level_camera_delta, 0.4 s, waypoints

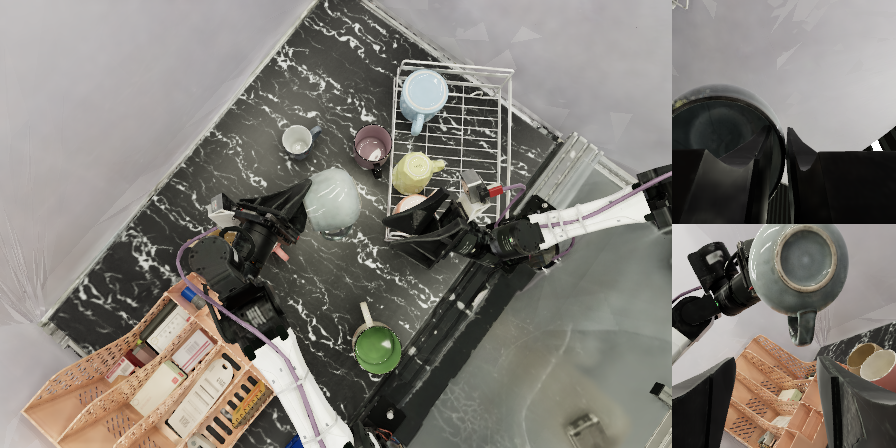R 98 733 89, -88 -38 30, -7 71 70, 60. L -52 675 150, 41 19 89, -42 -83 38, 7. Camera 1057, 0 99 13, 100 0 0

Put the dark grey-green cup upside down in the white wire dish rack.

R500500500500500500501 L501494499502500502493
